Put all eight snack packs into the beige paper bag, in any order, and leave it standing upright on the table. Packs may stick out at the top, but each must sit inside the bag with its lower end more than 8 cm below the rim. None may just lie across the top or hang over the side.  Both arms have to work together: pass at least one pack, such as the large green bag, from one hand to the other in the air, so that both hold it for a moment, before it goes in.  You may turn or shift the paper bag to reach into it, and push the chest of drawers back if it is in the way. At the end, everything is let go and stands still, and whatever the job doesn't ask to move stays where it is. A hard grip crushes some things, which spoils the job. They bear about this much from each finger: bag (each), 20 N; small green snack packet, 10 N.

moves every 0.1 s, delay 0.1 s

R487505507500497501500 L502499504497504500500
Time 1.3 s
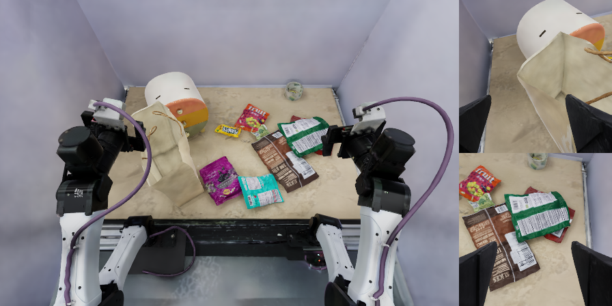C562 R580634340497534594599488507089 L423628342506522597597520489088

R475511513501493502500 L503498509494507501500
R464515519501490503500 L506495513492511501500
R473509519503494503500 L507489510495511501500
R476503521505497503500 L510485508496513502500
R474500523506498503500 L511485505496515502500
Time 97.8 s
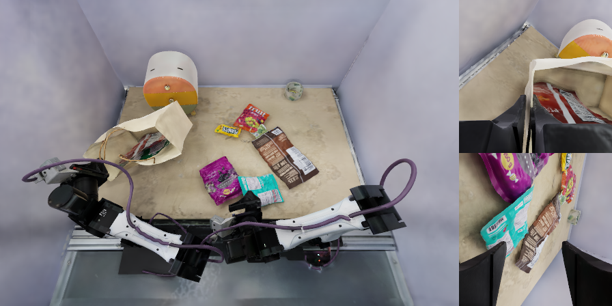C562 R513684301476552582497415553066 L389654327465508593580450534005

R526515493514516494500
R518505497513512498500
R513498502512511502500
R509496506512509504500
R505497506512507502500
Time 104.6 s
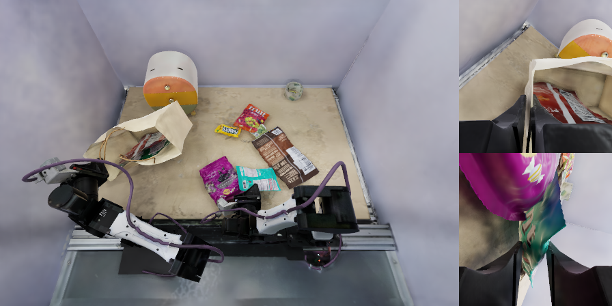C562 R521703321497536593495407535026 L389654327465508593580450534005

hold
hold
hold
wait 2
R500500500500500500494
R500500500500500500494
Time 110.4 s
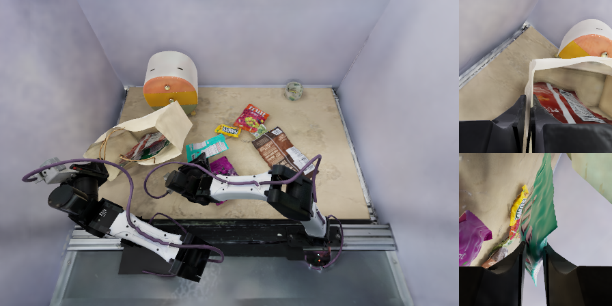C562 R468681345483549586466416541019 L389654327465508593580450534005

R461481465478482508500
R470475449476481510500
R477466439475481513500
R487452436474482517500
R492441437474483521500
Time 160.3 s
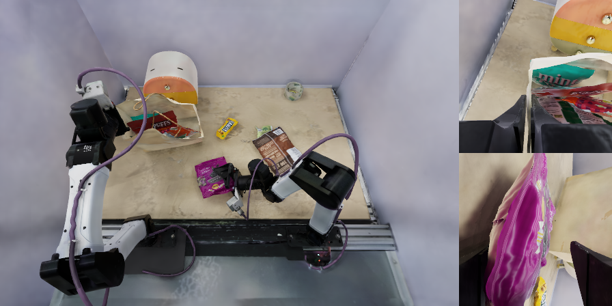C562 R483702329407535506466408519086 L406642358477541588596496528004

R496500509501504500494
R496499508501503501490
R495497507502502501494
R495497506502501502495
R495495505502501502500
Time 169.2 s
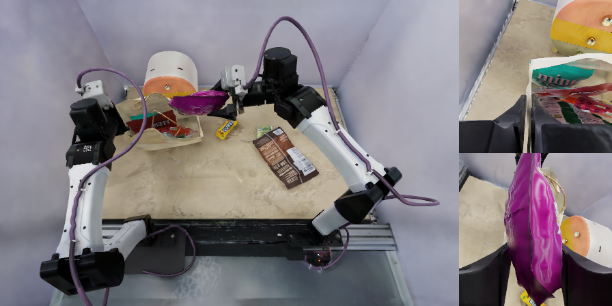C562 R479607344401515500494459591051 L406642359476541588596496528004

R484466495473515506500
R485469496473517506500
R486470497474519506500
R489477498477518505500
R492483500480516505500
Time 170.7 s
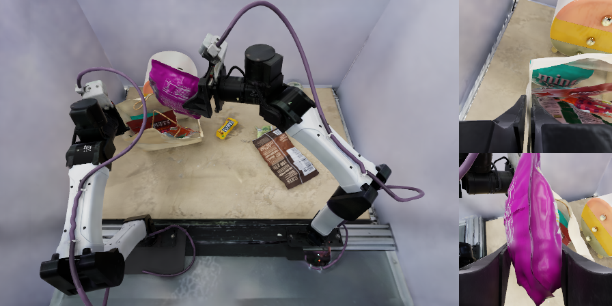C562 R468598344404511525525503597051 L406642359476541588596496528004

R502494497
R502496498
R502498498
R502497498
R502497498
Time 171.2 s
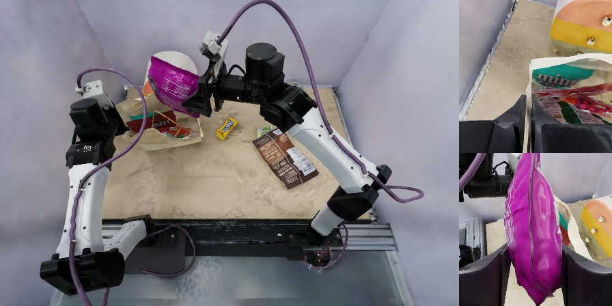C562 R468598344404511526526504596051 L406642359476541588596496528004

R502497498
R502497498
R502497498
R502497498
R502497498
R502497498
R501498498
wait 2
R499502501
R499503501
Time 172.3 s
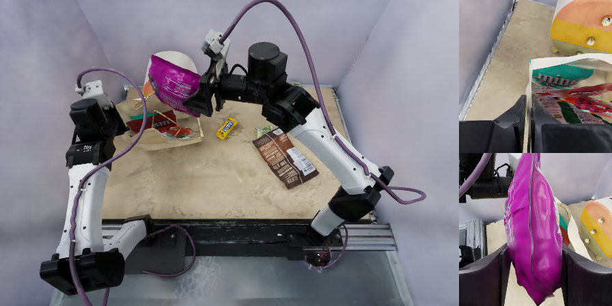C562 R469597343404509526526503596051 L406642359476541588596496528004

R499503501
R495513506497499500500
R491523511495499502500
R487534517495499501500
R485541520495499499500
R485538522
R483537525500499499500
R481544528500498497500
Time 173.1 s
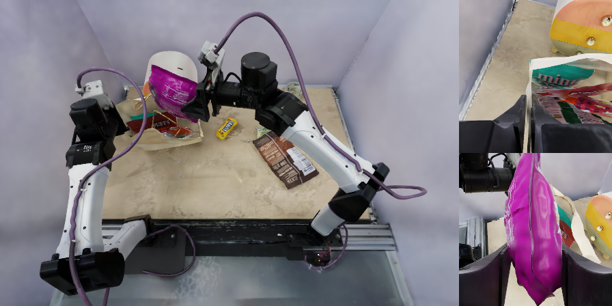C562 R466605345403510524525506597051 L406642359476541588596496528004

R479551530500498494500
R480555530501497491500
R482555528503496489500
R484551525505495487500
R486544522506495487500
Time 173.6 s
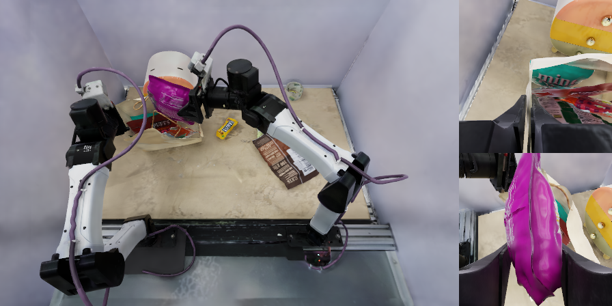C562 R459620353404518521522504597051 L406642359476541588596496528004

R489534518507495488500
R494522513505496491500
R496519510505496492500
R496520510504496492500
R495523510503496491500
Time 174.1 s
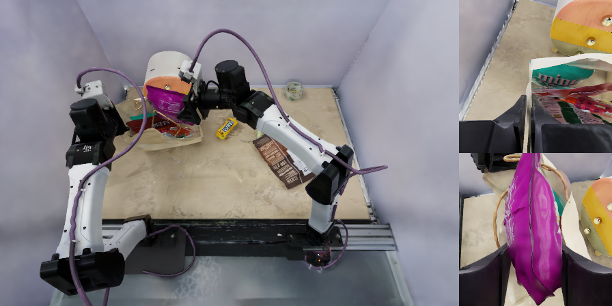C562 R457626356405526519518494598051 L405642359476541588596495528004

R494526510502496491500
R494527509501496491500
R495527509501497491500
R495526509501497491500
R496525508500497492500
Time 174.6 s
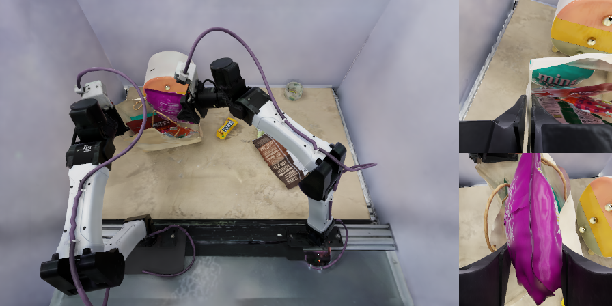C562 R456628358406530518515490598051 L405642358476541588596495529004

R497525507499498493500
R498526506498498494500
R498526505497499494500
R498526505497499494500
R498526505496499494500
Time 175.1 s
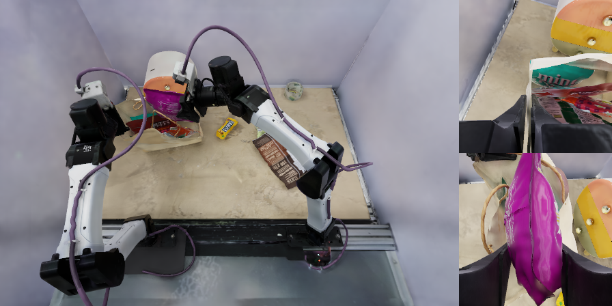C562 R455629359407532517514487598051 L405642358476541588596495529004

R499524504496499494500
R500520503496500495500
R502513501497500497500
R502504500
hold
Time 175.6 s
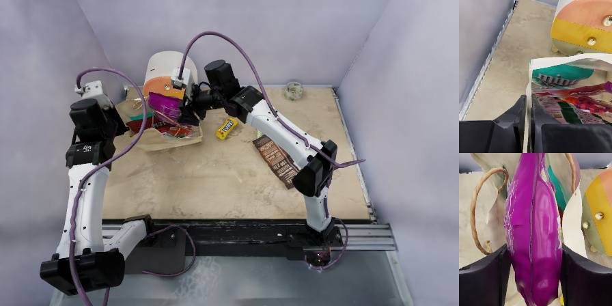C562 R454635359408537514511490599051 L405642358476541588596495529004

R501499501
hold
hold
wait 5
R502499500
R502499500
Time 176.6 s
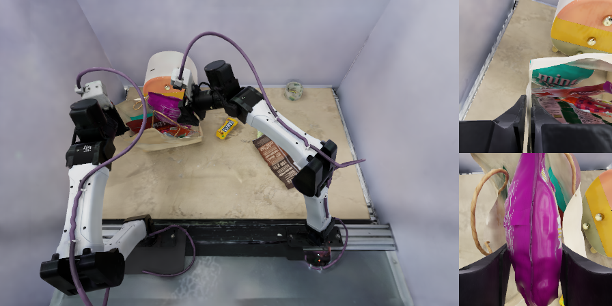C562 R454635359408536514511490599051 L405642358476541588596495529004

R502499500
hold
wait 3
R502503499498498496500
R503508497496496493500
R503507497496496493500
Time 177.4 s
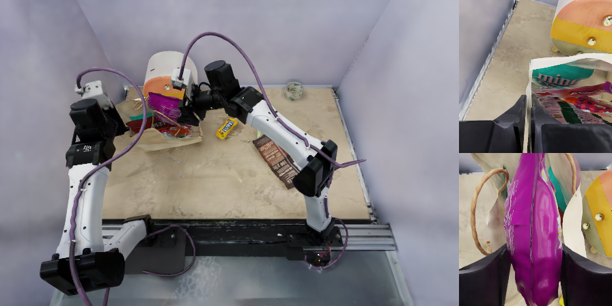C562 R455635358409538513511492599051 L405642359476541588596495528004

R499510500499497493500
R497514499501497492500
R496515500502497491500
R494517501506498490500
R492519502510500489500
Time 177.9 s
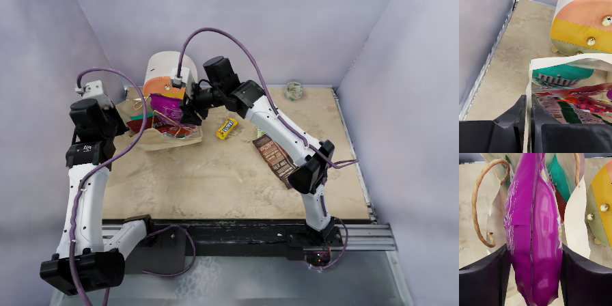C562 R456636358412545512509491599051 L406642359476541588596496528004

R492520504512501488500
R493519505510501490500
R494517505506500493500
R494515505504499495500
R493513503502498496500
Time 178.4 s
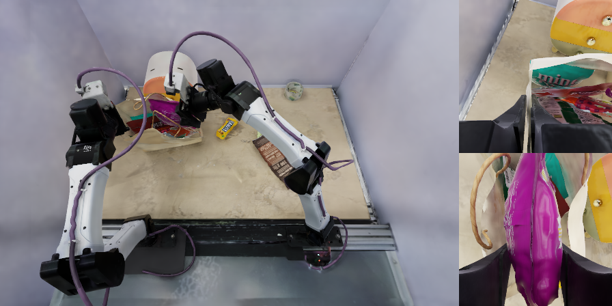C562 R456638358415550517510483598051 L406642359476541588596496528004

R493513503502499497500
R493513503502499497500
R494512503501499497500
R495511503
R497509504
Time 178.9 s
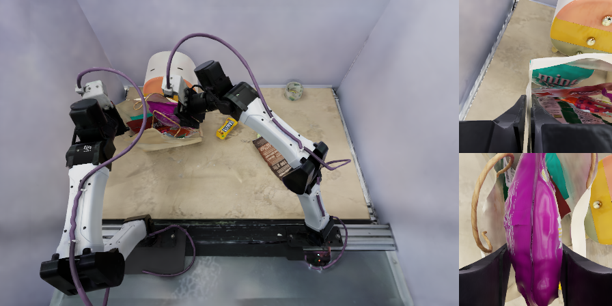C562 R454639358415550517508480598051 L406642359476541588596495528004

R502507502
R503506502
R503506502
R503506502
R503506502
R503506502
R503506502
R503505502
R503502499499501499514
R504498496499501499508
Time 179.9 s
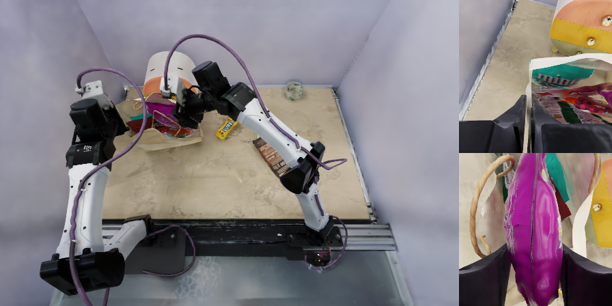C562 R453639358415550516507480598053 L406642359476541588596495528004

R504498497499501499514
R505499499499502498507
R505498499499502498507
R505499498499502498505
R504500498
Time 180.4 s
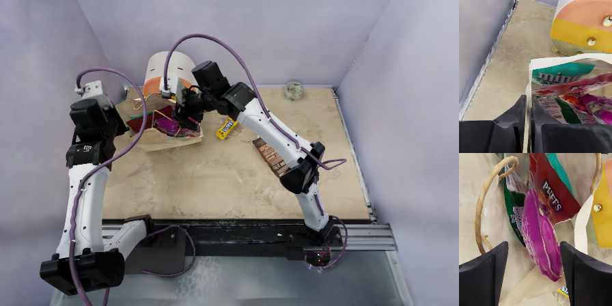C562 R453639358415551516507480598062 L405642359476541588596495529004

R504500499
R504500498
R504500499
R514489494499500502500
R524479490498499504500
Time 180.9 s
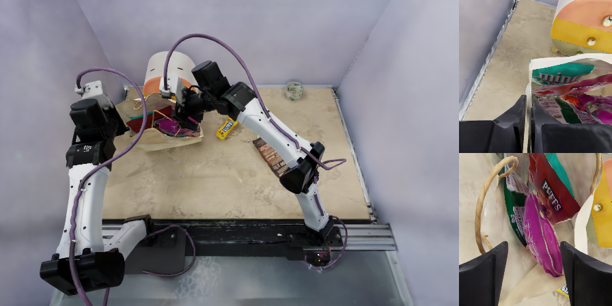C562 R454639357415550516507480598063 L406642359476541588596495528004

R528474488498498505500
R536464485498497507500
R538457485499497510500 L499501498
R534456483500497510500 L499501499
R535459485501502506500 L499501498
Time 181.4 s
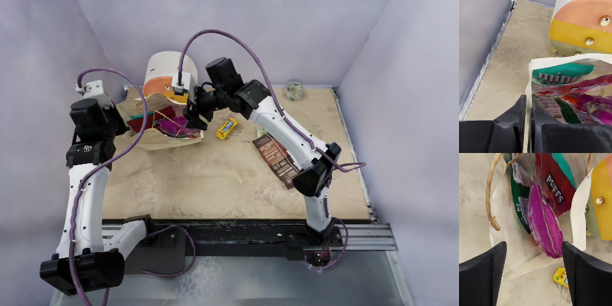C562 R464634355413548513506484599066 L406641359477540589596496527004

R533464486502507502500 L499501499
R528478482503511497500 L491500511494501496500
R526485482504513494500 L484499524490504493500
R524491485506516492500 L483499537485507492500
R521495488507517492500 L486495544485510493500
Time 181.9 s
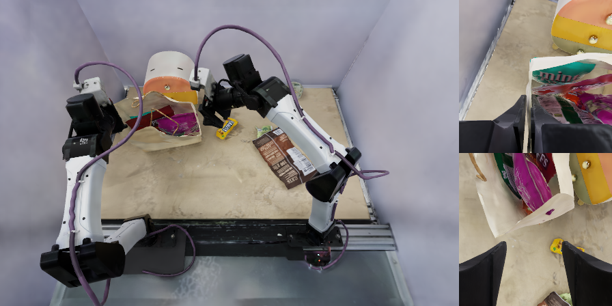C562 R478636358424559528523483596066 L402642364480550584596493526004

R521499491507518491500 L495499543484510496500
R521500494508519491500 L497500543484509497500
R522498497509519492500 L502502542484506500500
R522498497510519492500 L507503542483505502500
R521498497511520493494 L507501528489503503500
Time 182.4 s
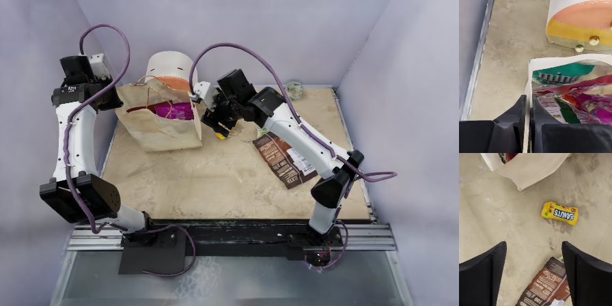C562 R489650360452574547541471587066 L401645384492571570599496516004

R520497498512520494494 L503498514495500502500
R519499499512520494492 L501496499
R518499501513521495500 L503494495
R517499503513521496500 L503494495
R516501503513522496500 L503494495
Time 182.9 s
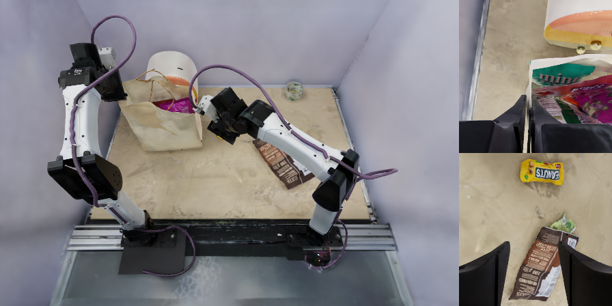C562 R500661361480578559552457574058 L401645387491572569599497516004

R515504503512522496500 L503494496
R514509503511522494500 L503494497
R515517502509522492500 L504494498
R517523499508522490500 L504494500
R519524497508522488500 L504494501
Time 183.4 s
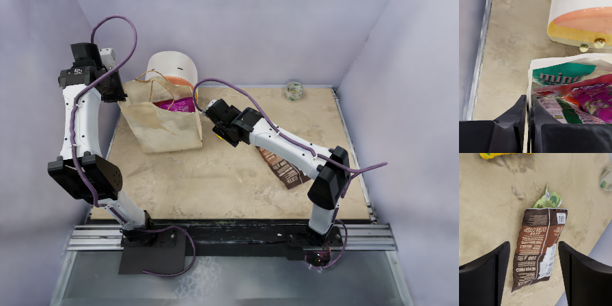C562 R509668364510573567561442554058 L401645385489574567598499518004

R520521496509521488500 L504494501
R518519497510520487500 L503495501
R517518498512518486500 L502495501
R513518499514516485500 L502495501
R510516501517514484500 L502495501
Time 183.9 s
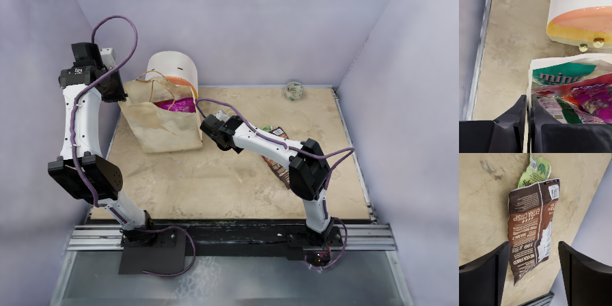C562 R520683364543564564556426537058 L401645385489574567598499518004

R504517502520510484500 L502495501
R499514504521507485500 L502495501
R494504504520503491500 L501496501
R492499505518501495500 L500496501
R490494505517499499500 L499497501
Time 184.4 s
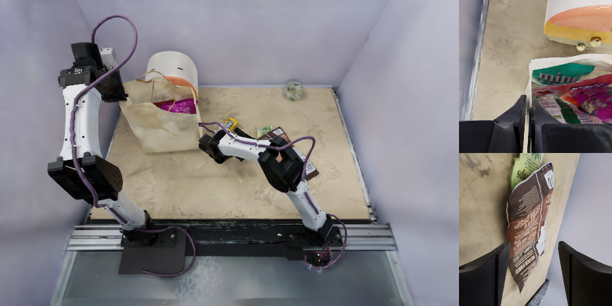C562 R525696365562543565539411522058 L402645385491574567599497517004

R489494504515498500500 L498497502
R489498503512497500500 L498497502
R489501502511497500500 L498497502
R489501501510497500500 L498497502
R490502499509497500500 L498498502
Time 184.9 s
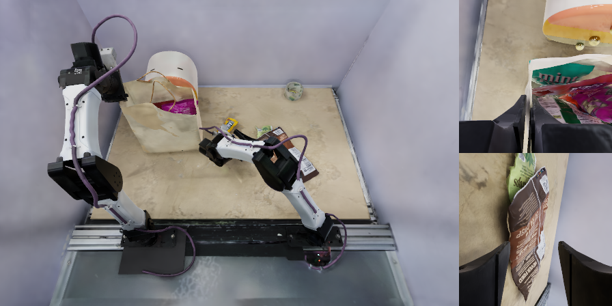C562 R526698368564535568535407515058 L403645385491574567599497516004

R490502499508497500500 L498498502
R490501498508497501500 L498498502
R490499498508497501500 L498498502
R490497498507497502500 L498498502
R490495497506497502500 L498498502
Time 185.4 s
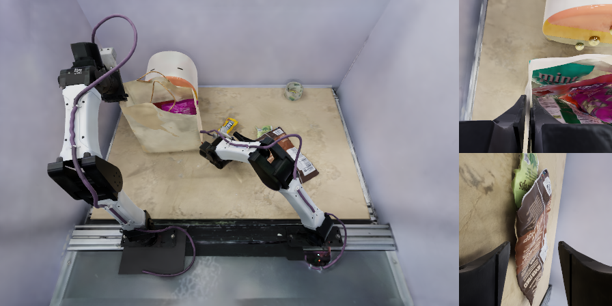C562 R526701368565531569532406512058 L403645385491573567599497516004

R490493497506497502500 L498498502
R490493497506497502500 L498498502
R490493497505497502500 L498498502
R490493497505497502500 L498498502
R490494497504498503500 L498498502
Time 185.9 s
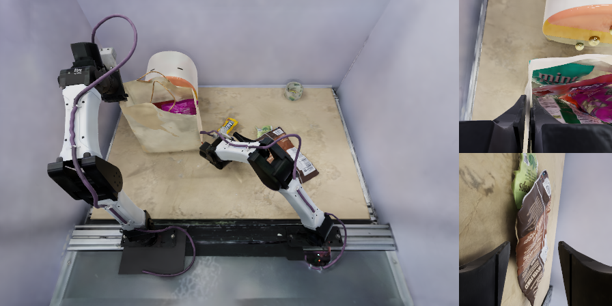C562 R525701368564530570532406511058 L403645385491573567599497516004

R493494498504498503500 L498498502
R496494499503500502500 L498498502
R500494501 L498498502
R500493502 L499498502
R500493502 L499498502
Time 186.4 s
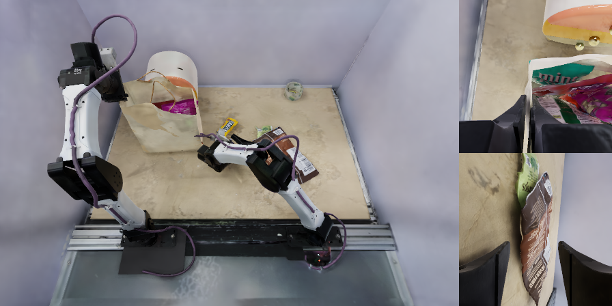C562 R523701367563529572533406508058 L403645385491573567599497516004

R500494502 L499498502
R499494502 L499499502
R499494502 L499499502
R498495502 L499499502
R499497501 L499499501
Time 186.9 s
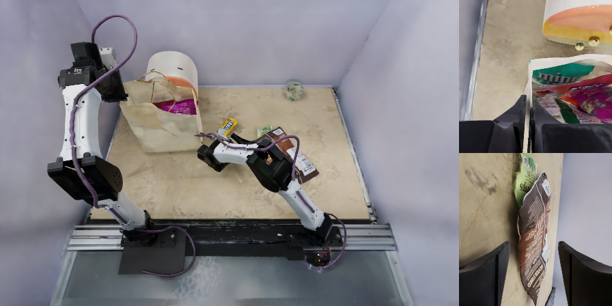C562 R523700367563528572533406508058 L403645385491573567599497516004

L499499501
hold
hold
hold
hold
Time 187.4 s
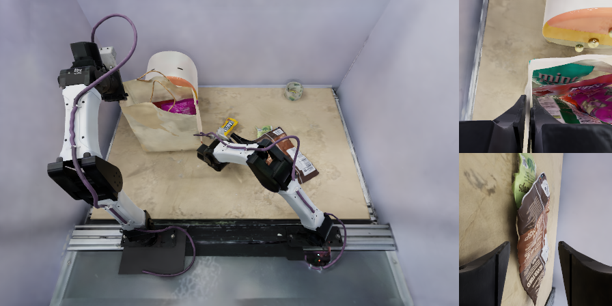C562 R523700367563529572534406508058 L402644386491572568599497516004

hold
R505507499
R511514498
R517518499500499501500
R523519500
R526514506
R526509511
R525506513
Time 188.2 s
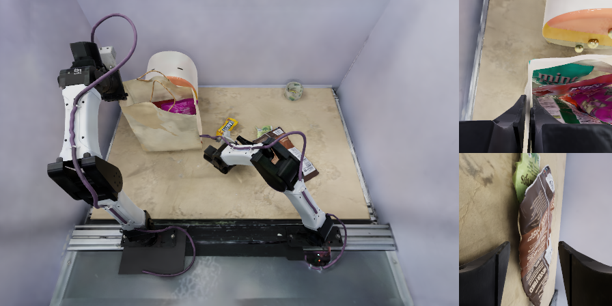C562 R532703367563529572534406508058 L402644386491572568599497516004

R525505514
R524505514
R524506513
R517506509498498499500
R508506506498497499500
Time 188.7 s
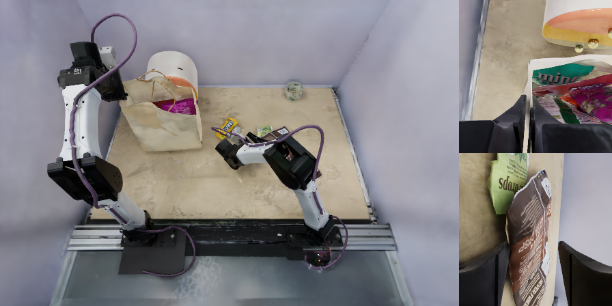C562 R542703371564528572534406507058 L402644386491572568599497516004

R502507503498497499494
R502509500497497499494
R504509499497498499489
R504508499497498500489
R505508498497498500489
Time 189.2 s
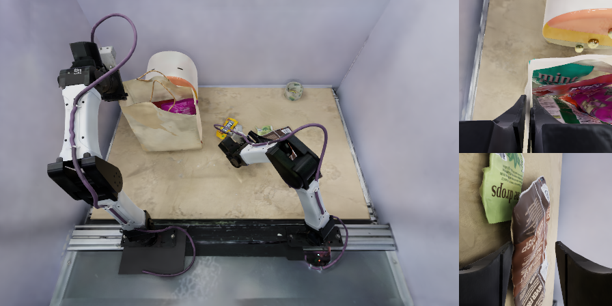C562 R541703373563527573534406506045 L402644386491572568599497516004

R506508498497498500489
R507509499497498500489
R507509499497499500489
R506510499496499499489
R505510498496499500489
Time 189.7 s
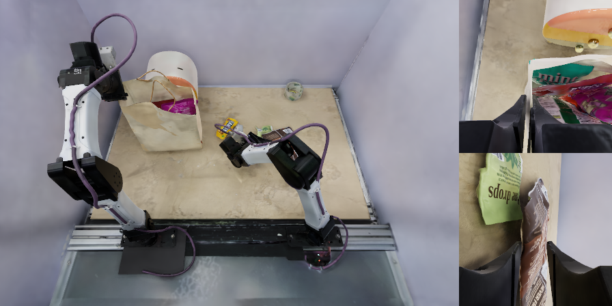C562 R542702373563527573534406506027 L402644386491572568599497516004

R504510498496498500489
R504509498496498500489
R504510498496498500490
R503508498497499500493
R502506499
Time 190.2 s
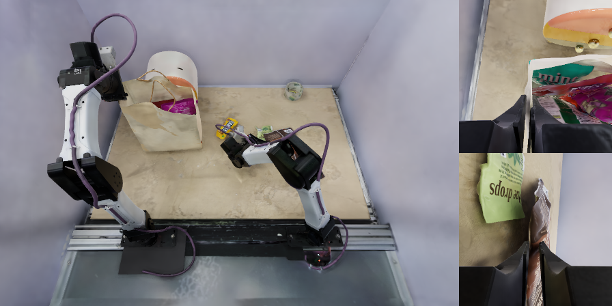C562 R543704373562528573533406508009 L402644386490572568599497516004

R500504500
R500503500
hold
hold
hold
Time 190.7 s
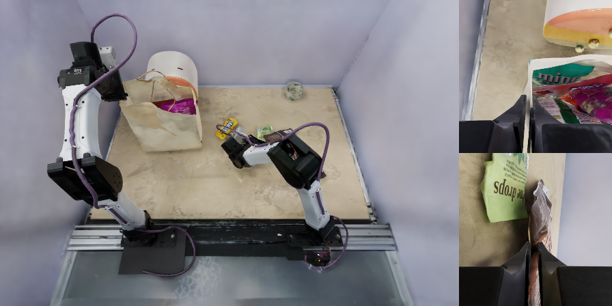C562 R543705373562529573534406509008 L402644386490572568599498516004

hold
R500484499498499495495
R500467499496497490495
R500451499495496486500
R500440500495496484500
R500437499494496481500
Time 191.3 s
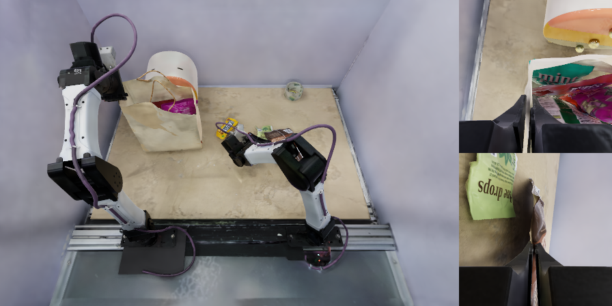C562 R544696373561529574529405513003 L402644386490572568599498516004

R501435499493497478500
R500449500496498482504
R499461500499500486500
R499474499500501489500
R498481499501501491500
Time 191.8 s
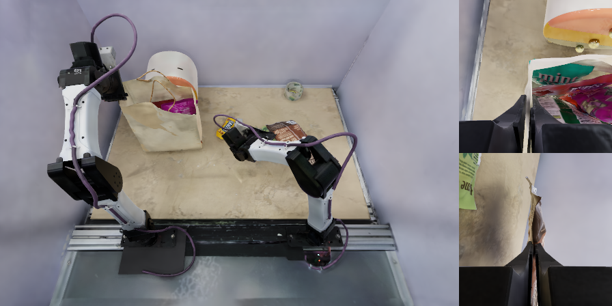C562 R544684373561527575517404521003 L402644386490572568599498516004

R497482500502501492500
R497482501503501493500
R497484500504502495500
R498488500503501496500
R499494499502501498500
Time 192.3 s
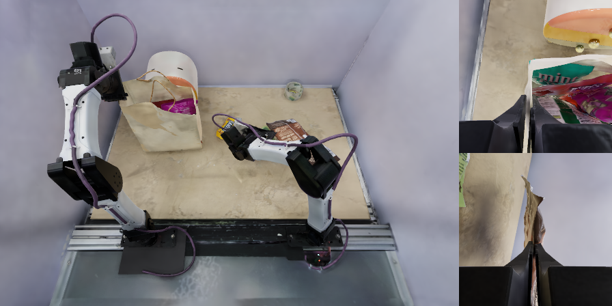C562 R544680373563522575511403519003 L402644386490572568599498516004

hold
R501502499
R501503500
R500503500
R500503500
